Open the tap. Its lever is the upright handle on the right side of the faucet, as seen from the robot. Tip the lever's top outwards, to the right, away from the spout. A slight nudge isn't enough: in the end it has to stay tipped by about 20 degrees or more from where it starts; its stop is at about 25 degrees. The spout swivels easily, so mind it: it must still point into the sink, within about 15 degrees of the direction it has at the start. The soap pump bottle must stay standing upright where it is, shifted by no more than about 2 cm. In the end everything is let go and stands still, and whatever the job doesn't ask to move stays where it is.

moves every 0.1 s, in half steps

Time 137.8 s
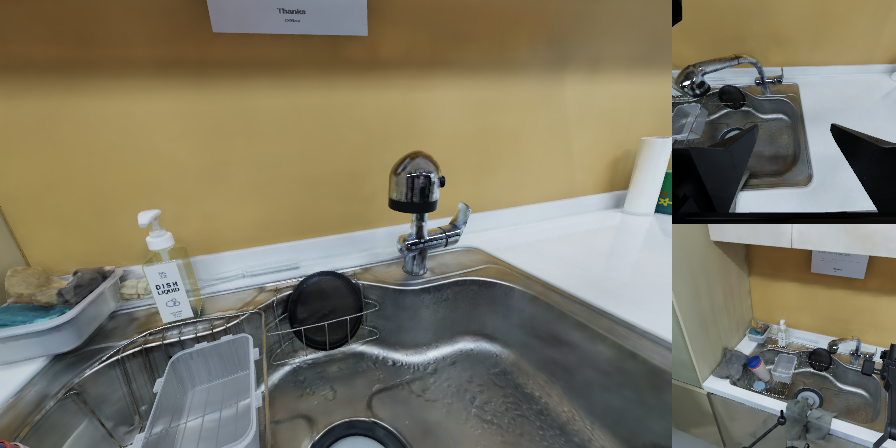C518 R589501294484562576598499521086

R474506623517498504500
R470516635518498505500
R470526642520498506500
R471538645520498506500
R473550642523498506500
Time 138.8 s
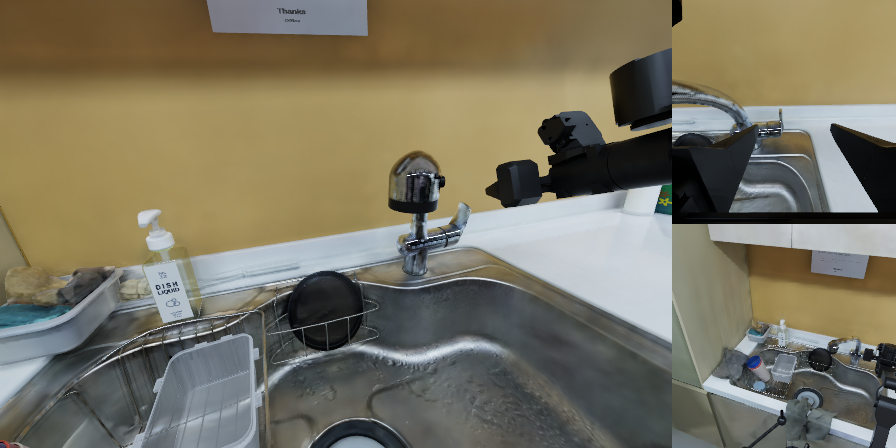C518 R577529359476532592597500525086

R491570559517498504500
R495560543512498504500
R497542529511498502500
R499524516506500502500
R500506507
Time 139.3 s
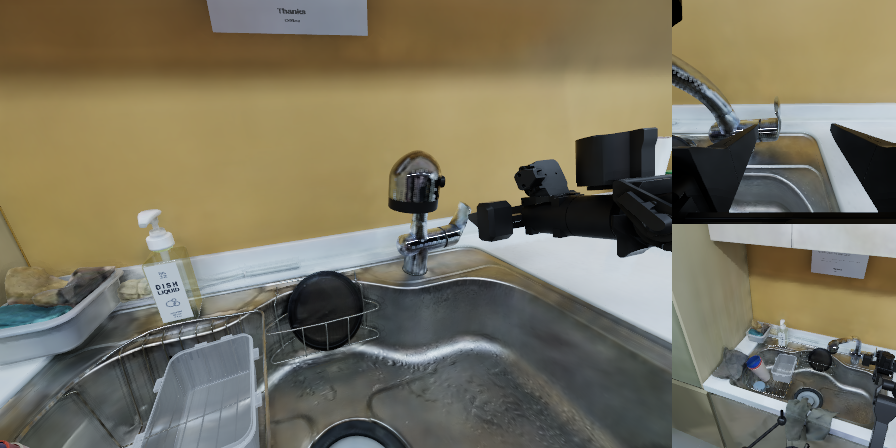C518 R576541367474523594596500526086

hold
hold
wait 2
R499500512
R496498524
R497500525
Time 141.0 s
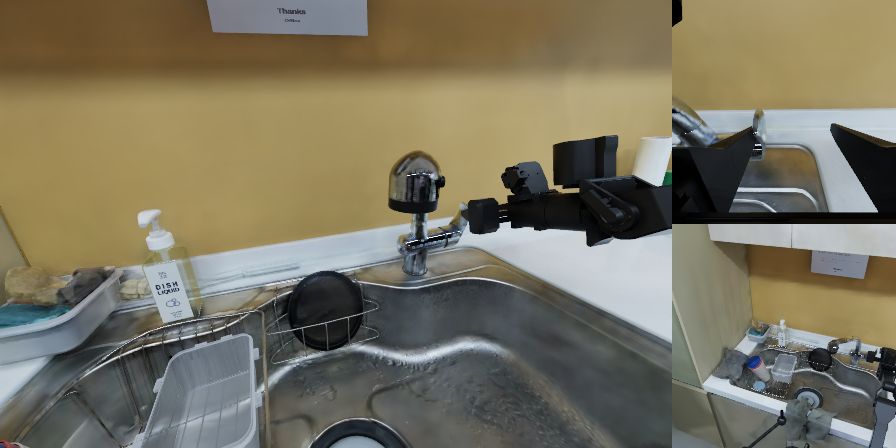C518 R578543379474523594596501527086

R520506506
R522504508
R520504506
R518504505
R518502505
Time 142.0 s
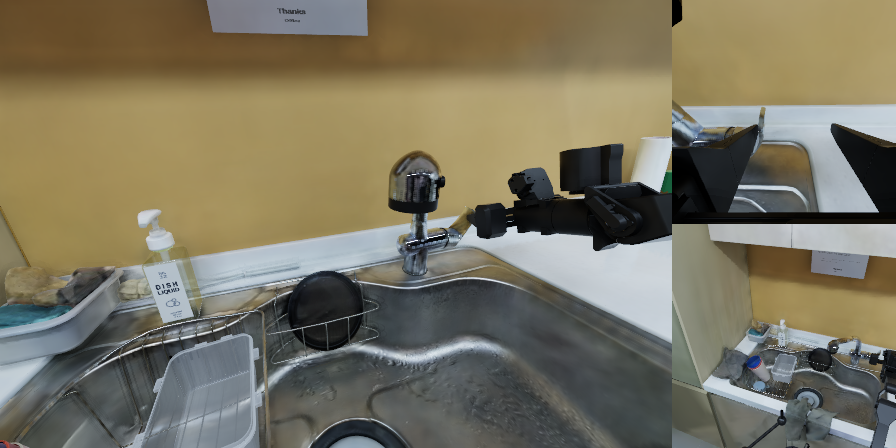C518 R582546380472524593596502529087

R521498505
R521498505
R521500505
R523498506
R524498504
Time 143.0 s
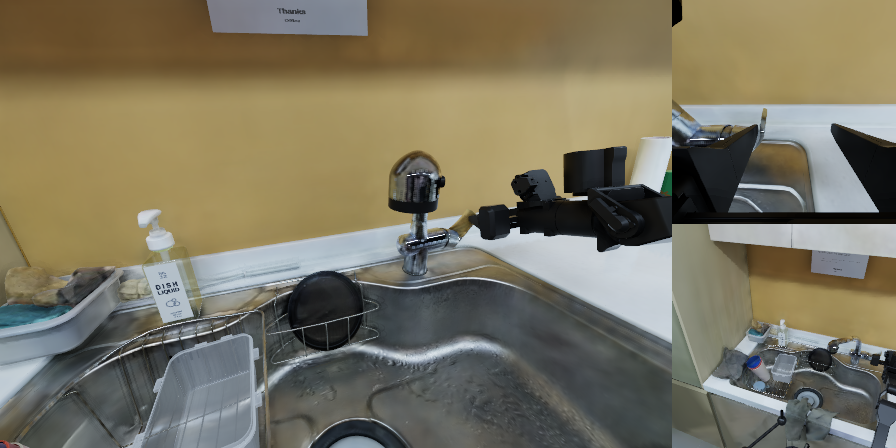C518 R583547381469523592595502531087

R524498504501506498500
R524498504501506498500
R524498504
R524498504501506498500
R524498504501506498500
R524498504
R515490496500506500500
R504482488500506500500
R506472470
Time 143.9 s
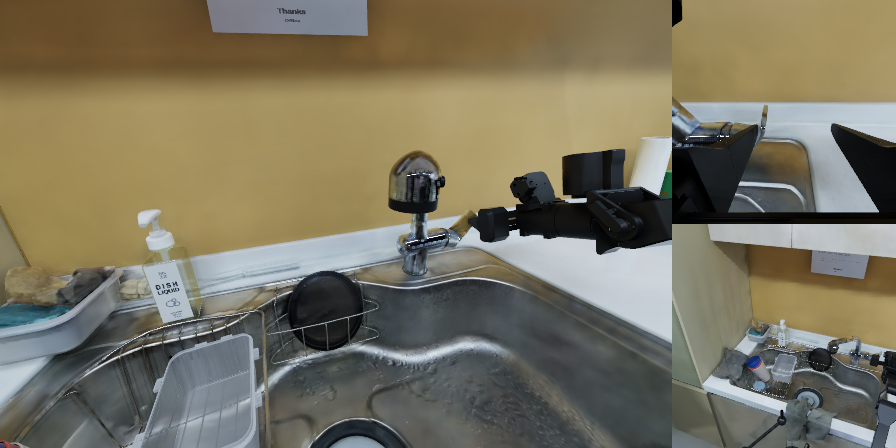C518 R583548380470524592595502531087

R500500500500500500500
R500500500500500500500
R487502494
R492488497
R481454506512496504500
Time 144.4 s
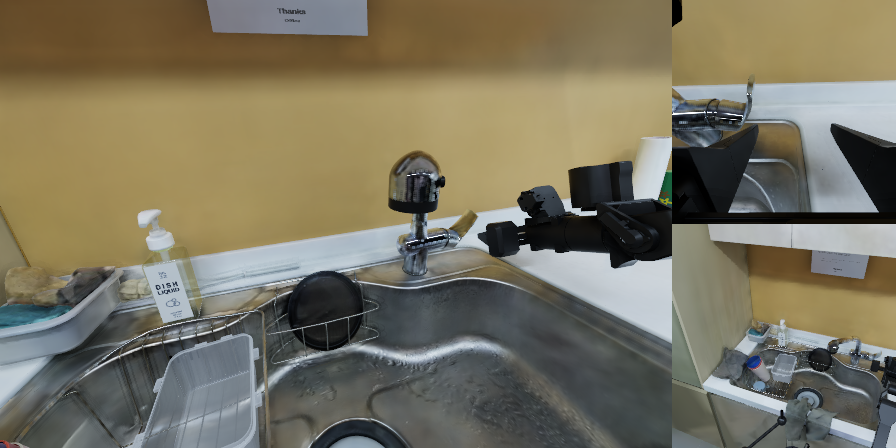C518 R587556376474532591596502527087

R483458508511496502500
R499494502
R506514499
hold
hold
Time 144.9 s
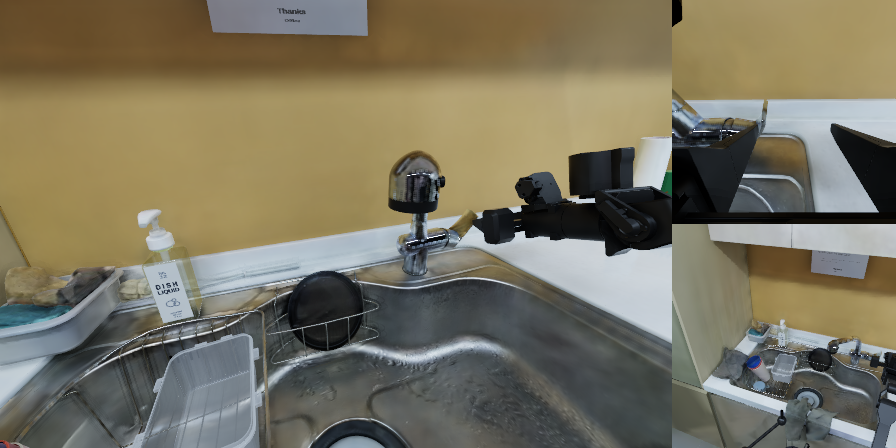C518 R584549378471525592596501529087

hold
hold
R497498498
R492496494
R491498489
R489494485
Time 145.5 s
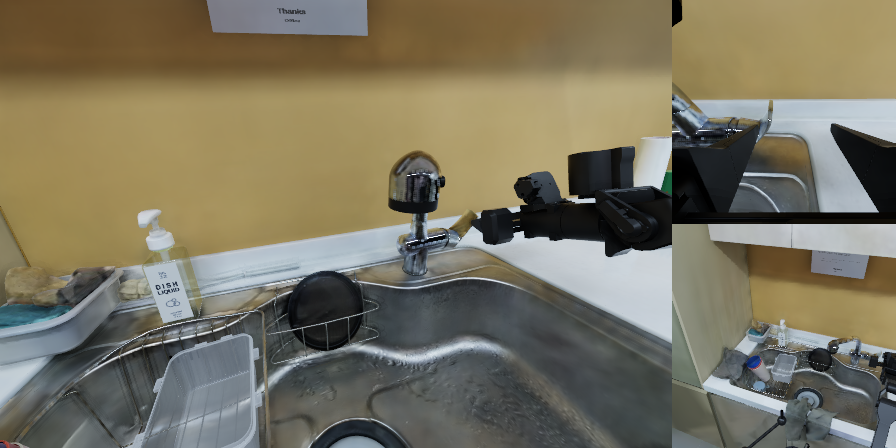C518 R582548376471525592596501530087

R493490478
R498488474
R501492481
R504482473
R507472461
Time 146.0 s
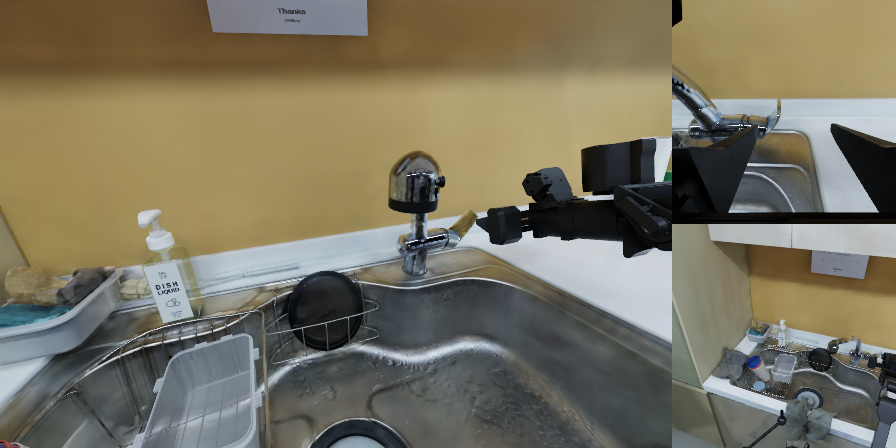C518 R582545370471526592596501530087

R511458449
R511452442
R512450443
R509454448
R509466462
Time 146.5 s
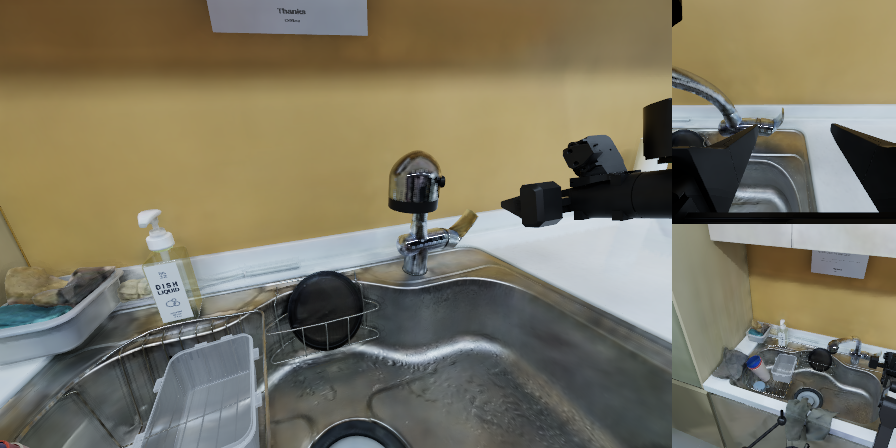C518 R585534358472525593596501529087

R505472475
R501488488
R499496497
hold
hold
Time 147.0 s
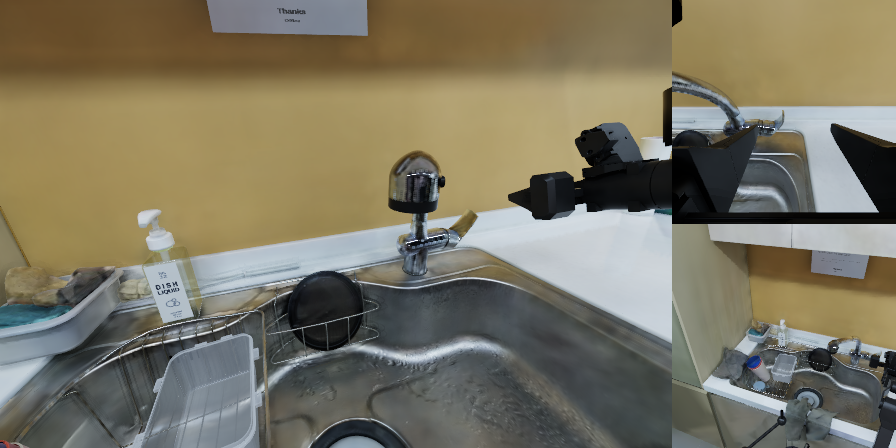C518 R585530355472525593596501529087

hold
hold
hold
hold
hold
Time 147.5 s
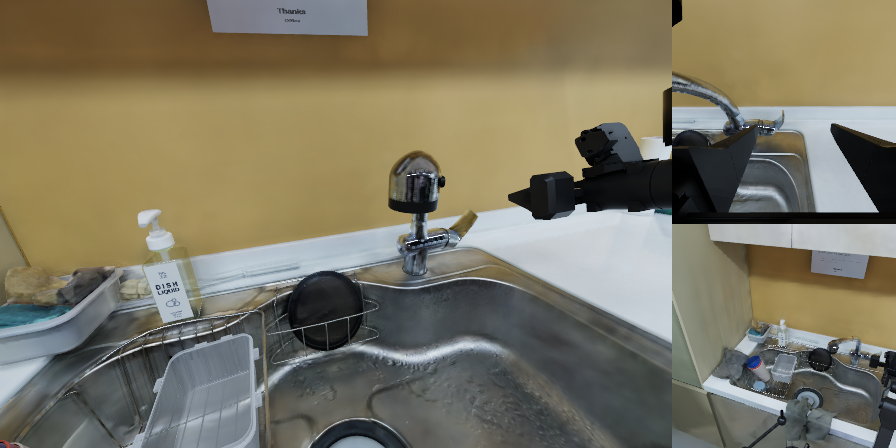C518 R585530355472525593596501529087

hold
hold
hold
hold
hold
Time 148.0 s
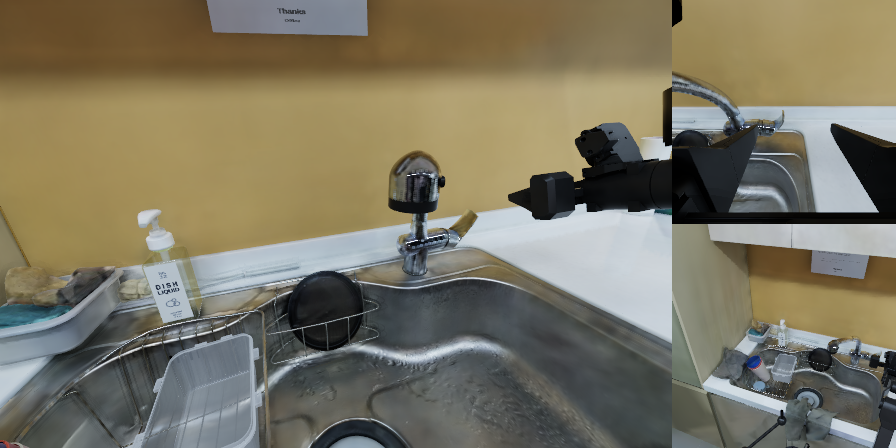C518 R585530355472525593596501529087

done
